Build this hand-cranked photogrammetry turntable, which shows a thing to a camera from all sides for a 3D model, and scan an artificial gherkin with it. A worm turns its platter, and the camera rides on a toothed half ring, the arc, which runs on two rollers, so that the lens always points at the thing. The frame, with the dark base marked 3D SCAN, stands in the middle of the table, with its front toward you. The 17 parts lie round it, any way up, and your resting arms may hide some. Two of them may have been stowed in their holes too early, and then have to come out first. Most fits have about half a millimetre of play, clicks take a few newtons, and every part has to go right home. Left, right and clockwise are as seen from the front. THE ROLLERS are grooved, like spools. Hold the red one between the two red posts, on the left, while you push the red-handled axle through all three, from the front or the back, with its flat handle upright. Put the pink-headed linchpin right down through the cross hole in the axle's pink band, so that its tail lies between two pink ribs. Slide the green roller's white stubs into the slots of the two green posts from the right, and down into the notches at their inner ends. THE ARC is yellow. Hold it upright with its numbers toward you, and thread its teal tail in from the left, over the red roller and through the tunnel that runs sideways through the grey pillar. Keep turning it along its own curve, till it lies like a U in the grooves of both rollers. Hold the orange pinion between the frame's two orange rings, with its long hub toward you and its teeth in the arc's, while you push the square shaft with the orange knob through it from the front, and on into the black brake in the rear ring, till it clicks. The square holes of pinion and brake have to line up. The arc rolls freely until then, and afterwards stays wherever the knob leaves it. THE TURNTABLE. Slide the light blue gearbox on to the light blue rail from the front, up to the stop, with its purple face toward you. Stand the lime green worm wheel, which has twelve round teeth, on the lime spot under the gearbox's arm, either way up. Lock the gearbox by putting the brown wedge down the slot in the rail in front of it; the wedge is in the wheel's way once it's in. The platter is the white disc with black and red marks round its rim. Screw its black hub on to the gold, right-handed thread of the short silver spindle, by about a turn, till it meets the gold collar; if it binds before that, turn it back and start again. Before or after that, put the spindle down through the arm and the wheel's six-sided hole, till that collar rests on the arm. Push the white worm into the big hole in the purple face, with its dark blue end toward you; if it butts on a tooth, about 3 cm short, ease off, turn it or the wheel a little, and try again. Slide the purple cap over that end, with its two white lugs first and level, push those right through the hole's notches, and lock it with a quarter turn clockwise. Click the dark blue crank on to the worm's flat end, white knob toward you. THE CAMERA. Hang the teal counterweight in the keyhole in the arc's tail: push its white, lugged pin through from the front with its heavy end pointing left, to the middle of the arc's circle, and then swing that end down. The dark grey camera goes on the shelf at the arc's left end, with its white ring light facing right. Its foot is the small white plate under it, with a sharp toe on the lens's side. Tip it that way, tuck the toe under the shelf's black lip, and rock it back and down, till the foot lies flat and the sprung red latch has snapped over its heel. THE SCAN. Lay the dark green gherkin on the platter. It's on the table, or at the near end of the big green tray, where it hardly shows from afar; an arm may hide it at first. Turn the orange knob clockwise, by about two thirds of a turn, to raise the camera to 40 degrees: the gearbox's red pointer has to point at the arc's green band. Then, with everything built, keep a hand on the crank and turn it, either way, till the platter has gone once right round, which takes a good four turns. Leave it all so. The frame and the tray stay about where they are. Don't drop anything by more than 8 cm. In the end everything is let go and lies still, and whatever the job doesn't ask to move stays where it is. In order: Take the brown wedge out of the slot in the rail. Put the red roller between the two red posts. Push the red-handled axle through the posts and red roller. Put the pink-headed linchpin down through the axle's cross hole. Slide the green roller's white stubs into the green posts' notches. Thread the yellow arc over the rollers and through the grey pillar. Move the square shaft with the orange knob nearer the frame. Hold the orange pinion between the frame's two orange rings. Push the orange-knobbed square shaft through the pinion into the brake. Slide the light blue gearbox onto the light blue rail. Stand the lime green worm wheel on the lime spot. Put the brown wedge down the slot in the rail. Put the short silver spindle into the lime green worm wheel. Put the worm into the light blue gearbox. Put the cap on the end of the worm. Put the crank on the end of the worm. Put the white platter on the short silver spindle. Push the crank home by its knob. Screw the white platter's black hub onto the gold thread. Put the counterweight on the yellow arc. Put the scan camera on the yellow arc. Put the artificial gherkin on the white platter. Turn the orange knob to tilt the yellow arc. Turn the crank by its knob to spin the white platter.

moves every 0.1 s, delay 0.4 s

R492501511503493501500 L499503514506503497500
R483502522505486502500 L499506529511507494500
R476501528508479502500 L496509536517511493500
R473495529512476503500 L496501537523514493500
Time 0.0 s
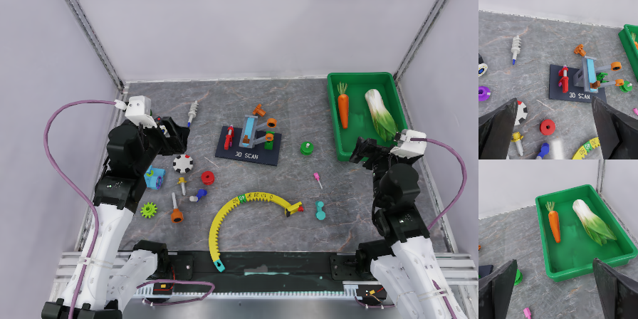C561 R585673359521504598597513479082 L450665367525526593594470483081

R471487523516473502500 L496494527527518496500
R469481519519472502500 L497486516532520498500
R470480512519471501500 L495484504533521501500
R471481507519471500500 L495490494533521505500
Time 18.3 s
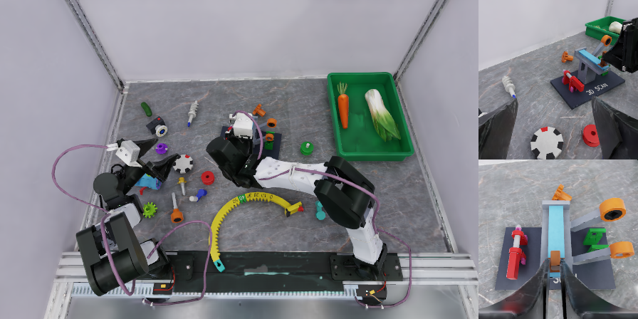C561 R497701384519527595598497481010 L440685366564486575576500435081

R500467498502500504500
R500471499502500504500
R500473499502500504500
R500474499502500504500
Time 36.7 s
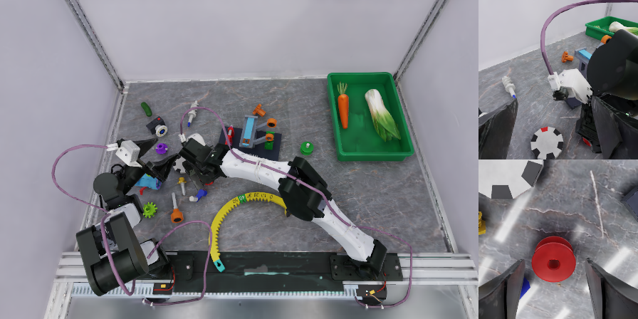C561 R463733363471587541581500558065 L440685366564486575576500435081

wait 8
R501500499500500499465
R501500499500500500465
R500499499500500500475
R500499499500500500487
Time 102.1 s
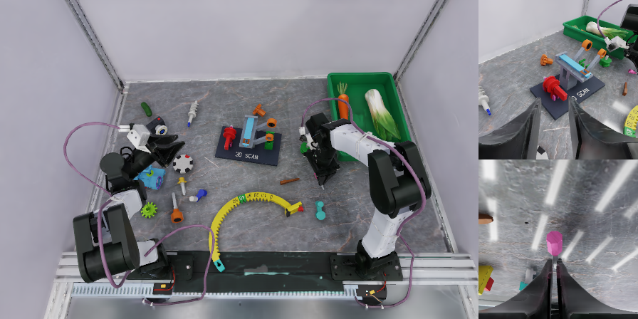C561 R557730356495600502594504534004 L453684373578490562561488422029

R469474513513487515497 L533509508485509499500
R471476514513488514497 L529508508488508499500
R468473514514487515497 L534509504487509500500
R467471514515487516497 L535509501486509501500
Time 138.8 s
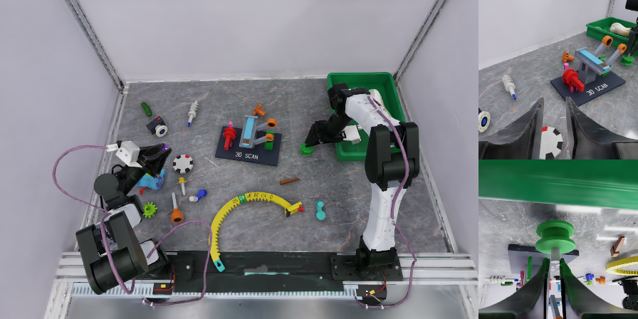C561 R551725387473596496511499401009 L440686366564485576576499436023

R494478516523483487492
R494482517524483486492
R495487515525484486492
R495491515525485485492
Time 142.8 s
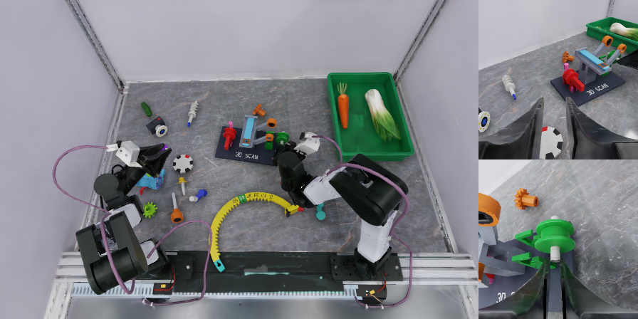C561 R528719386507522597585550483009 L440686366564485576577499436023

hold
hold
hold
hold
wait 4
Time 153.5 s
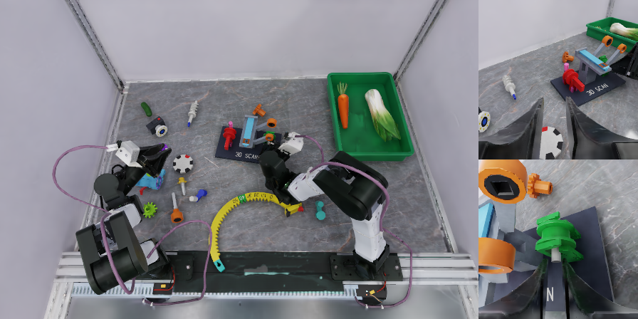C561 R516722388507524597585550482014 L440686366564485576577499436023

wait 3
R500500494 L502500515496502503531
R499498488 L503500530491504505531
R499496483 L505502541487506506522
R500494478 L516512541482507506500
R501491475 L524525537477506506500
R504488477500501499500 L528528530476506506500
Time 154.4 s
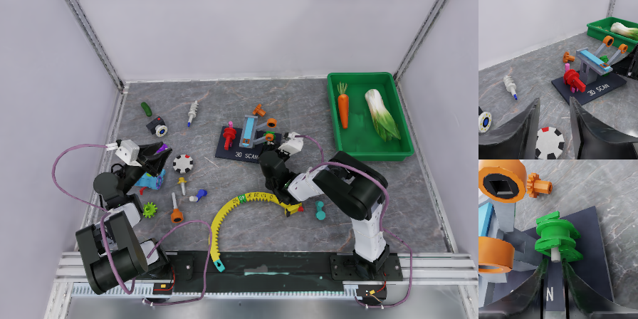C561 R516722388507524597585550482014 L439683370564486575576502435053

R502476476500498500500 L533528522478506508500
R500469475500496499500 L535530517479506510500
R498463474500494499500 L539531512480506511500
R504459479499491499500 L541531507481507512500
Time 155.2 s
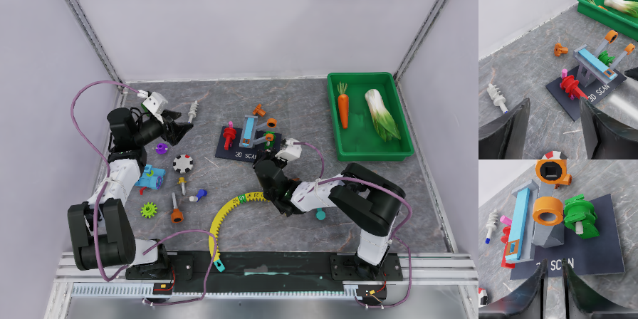C561 R510709376499520598583555490014 L457683389575515564566496425054

R531483496497481494500 L538528491488509516500
R531485495499479493500 L538528487489510516500
R530486494502477494500 L537528484490510517500
R528490492503477493500 L534527483491510516500
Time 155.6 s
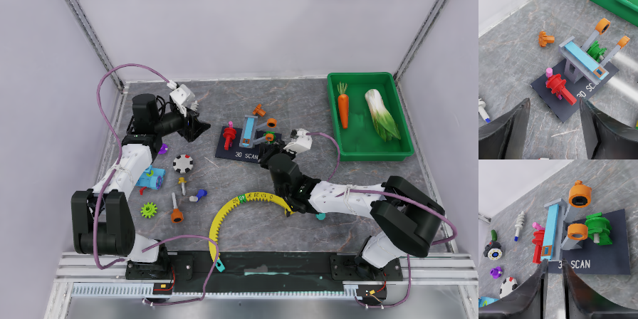C561 R516694374487518598581559500014 L470687390577532556560495420054

R529492491506477493500 L534527481492511517500
R528491488509476492500 L535528479493512519500
R522495488508479493500 L529525481494511516500
R522493486512480492500 L529526477494512517500
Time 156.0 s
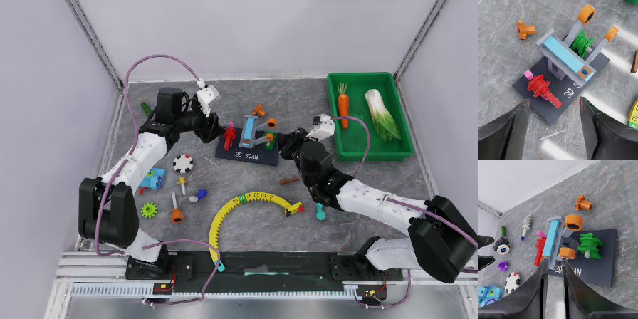C561 R528685376475515596580558512014 L482692387576547546553497415054

R521492485515479492500 L528527475495513518500
R518495486514483493500 L523523478495511516500
R521492485518484492500 L526524474496513517500
R519490483521483490500 L525525471496514519500
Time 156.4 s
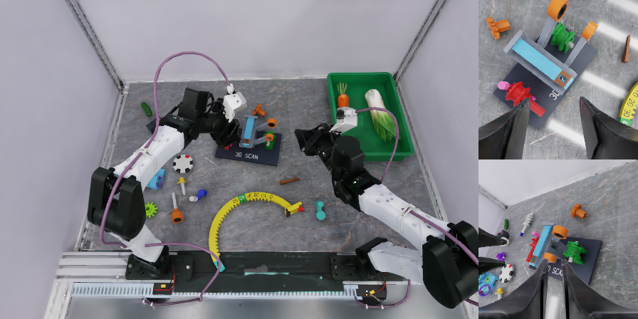C561 R538682376462510592580554527014 L493697382572559535543501410054

R515492484518485491500 L519521477497512515500
R519493484520487489500 L520523473497514517500
R517495481522486487500 L519525470497515518500
R523502477524487484500 L522526467497517521500
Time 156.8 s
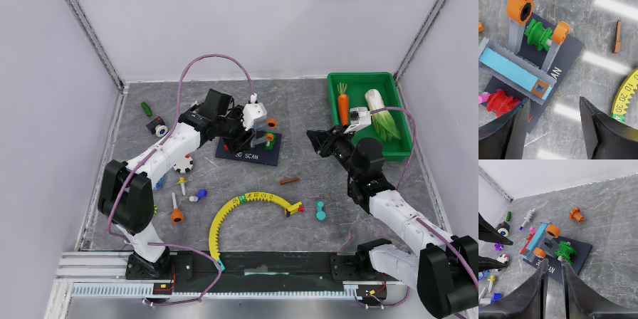C561 R547682374453503588579546541014 L501701377566570527533505406054

R528505477526489482500 L524528462498520522500
R523508474526489480500 L520529459498521523500
R520511472526490478500 L514528460498520523500
R510507477520491483500 L510526462498520523500
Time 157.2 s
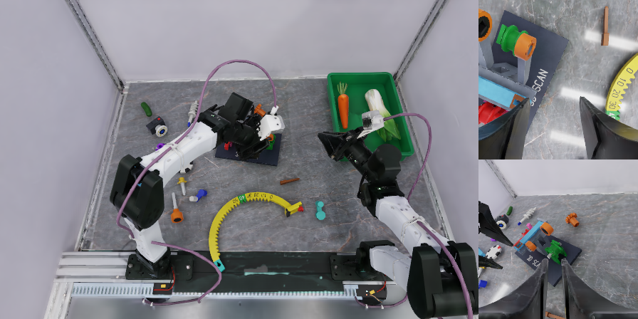C561 R556683372448495585580533551014 L508705371557580519520509402054

R501501482515492487500 L509526463498520522500
R495496488510493492500 L506526462498521522500
R496499491506496494500 L504525463498521522500
R499502493504498496500 L499519471498517518500
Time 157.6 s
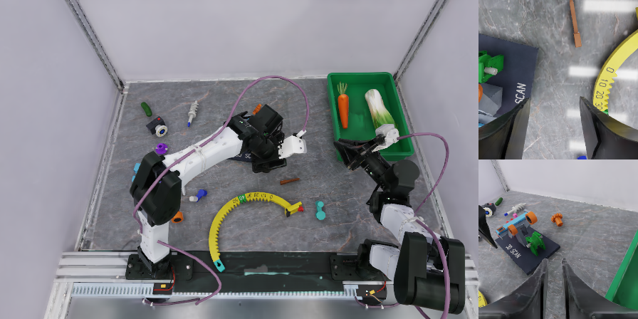C561 R566687367442488581580511559014 L517711360544589510499511401054

R500504494502499497500 L497518474498516517500
R500504495 L495516476498514516500
R500503496 L497516476498514515500
R500501498 L496515479497512513500
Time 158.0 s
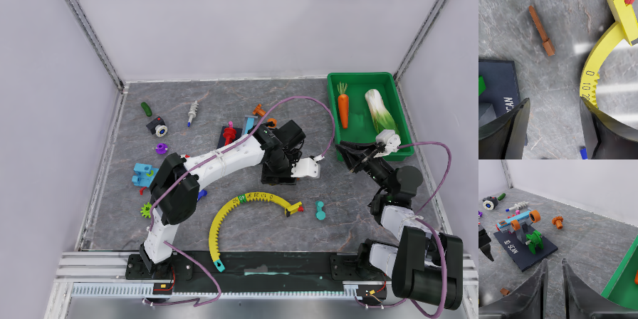C561 R564685365438485577577502563014 L521717351529596504478510403054

L495514478497511512500
L495512481497510511500
L495511482497510510500
L496512481497510510500
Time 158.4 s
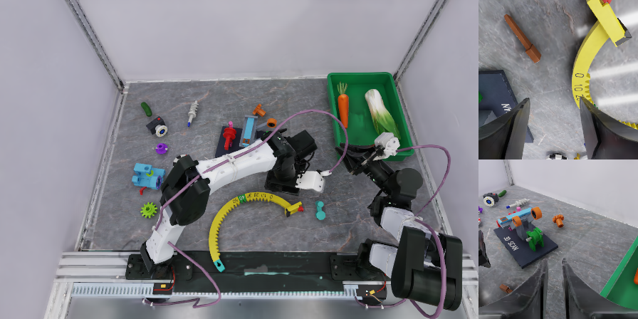C561 R564686364437485576577499564014 L522719347520598502467509406054

L495512481496510510500
L495512482496509511500
L495511484496508509500
L494510486497506508500
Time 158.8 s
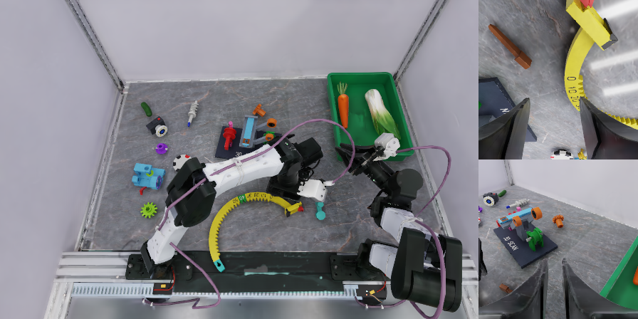C561 R564686364437485576577499564014 L522720345514599502460507408054

L492509487497505507500
L493508488497504506500
L493508488496504506500
L493508488496504506500
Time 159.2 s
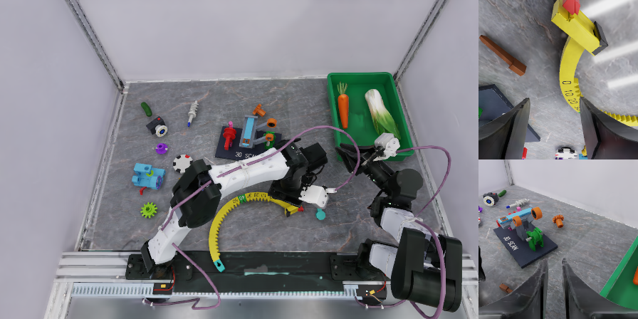C561 R564686364437485576577499564014 L523722343510599501456505411054

L493508488496504506500
L494507490496503505500
L495505493497502504500
L497503496
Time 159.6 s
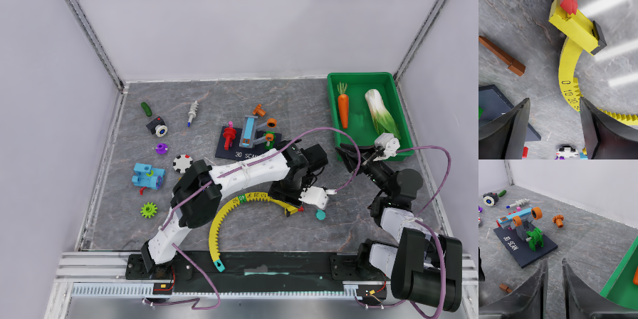C561 R564686364437485576577499564014 L523722343510600501455505411054

L499501498
hold
hold
L502500499
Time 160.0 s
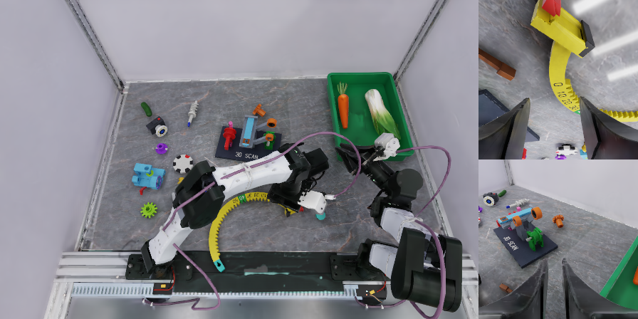C561 R564686364437485576577499564014 L521724340505600498452501412054

hold
hold
hold
hold
L501508502500499499485
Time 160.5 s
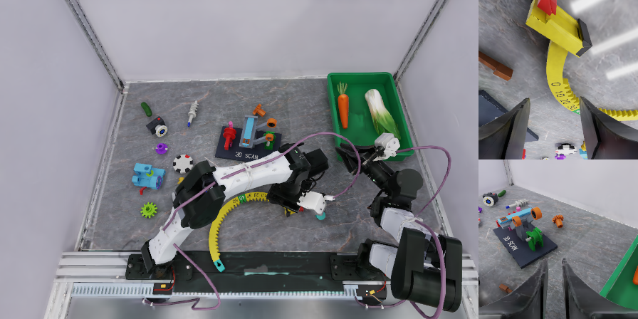C561 R564686364437485576577499564014 L521724340504600498452500412054

L500514504500498498485
L499517504500498499489
L499520502
L502518501
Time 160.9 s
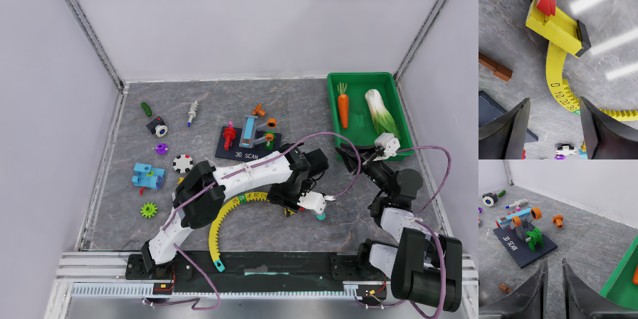C561 R564686364437485576577499564014 L521724340505600497452500412050

L502518500
L501515501
L500514501
L500513501
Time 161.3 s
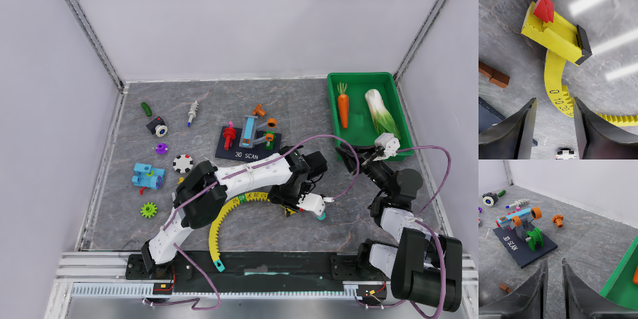C561 R564686364437485576577500564014 L521727340505600497452500412039

L499514501
L499515501
L499513501
L499510501
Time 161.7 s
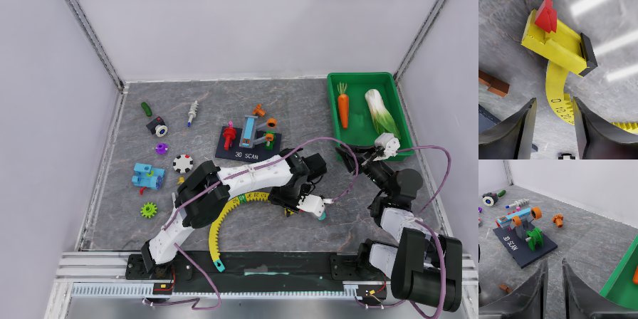C561 R564686364437485576577500564014 L522730340505600497452500412039

L499507500
L498506500
L498506500
L498505500
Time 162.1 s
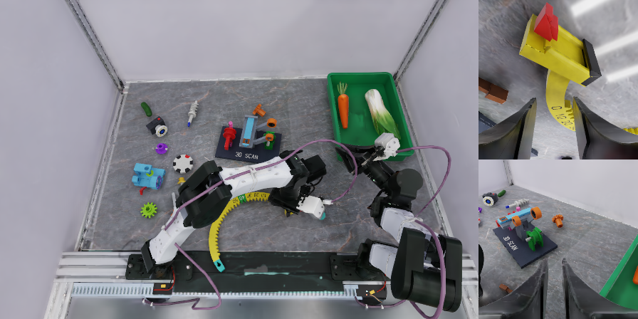C561 R564686364437485576577500564014 L522733340505600497452500412039

L499502501
hold
hold
L499500500500500500468
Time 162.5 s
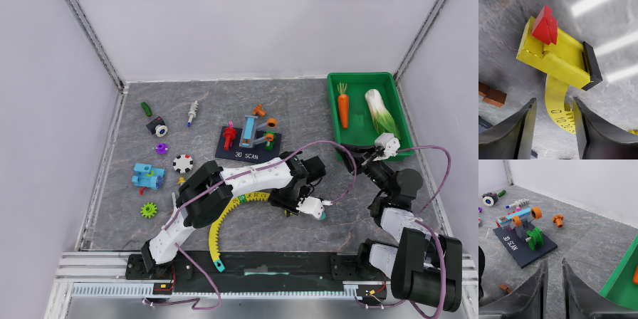C561 R564686364437485576577500564014 L522734340505600497452500412039

L499500500500500500468
L499500500500501500478
L499499500500501500488
L500499500500501500488
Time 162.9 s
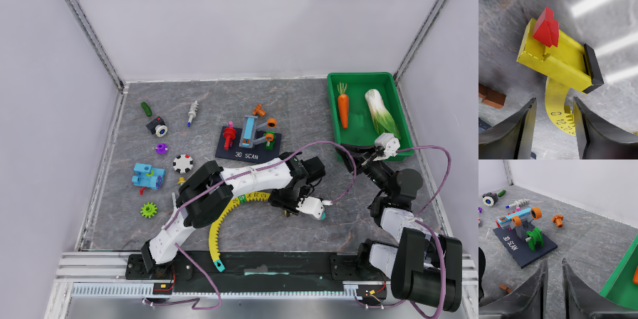C561 R564686364437485576577500564014 L522734340506600497453500412029

L500499500500501500488
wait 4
L499487500
L499475499
L499459504
L499443509501500499490
L504430506504503497490
L504425499505506496490
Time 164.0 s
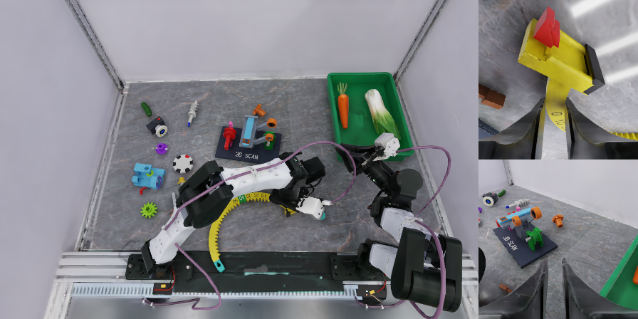C561 R564686364437485576577500564014 L522734340505600497453500412020

L502424501510508494490
L503420506515510491490
L502420517521510489490
L503419528525509488490
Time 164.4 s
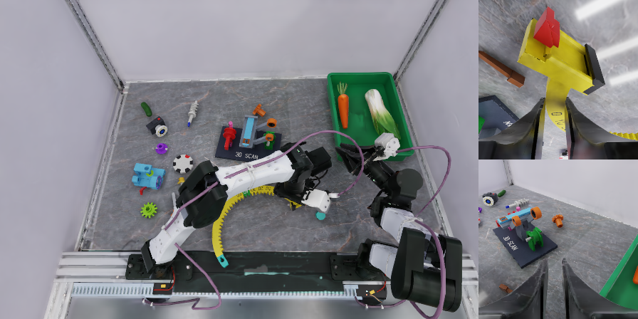C561 R564686364437485576577500564014 L526720342510599500452505412020

L502422537527507488490
L501425542529506488490
L500426546530504488490
L499424551532503487490
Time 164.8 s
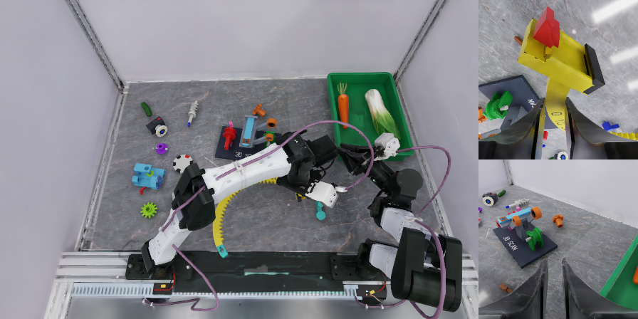C561 R564686364437485576577500564014 L529703345520598510446519418020

L499434544527500489490
L497431546528499488490
L496427547530498488490
L495435539526498489490
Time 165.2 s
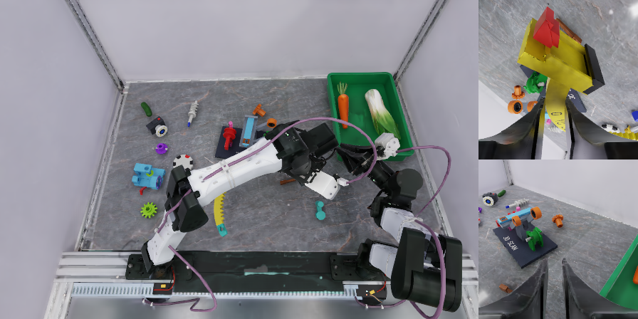C561 R564686364437485576577500564014 L531690353528592527442538428020

L491426543529496488490
L491436533523496490490
L490430539527495489490
L486425544530494489490
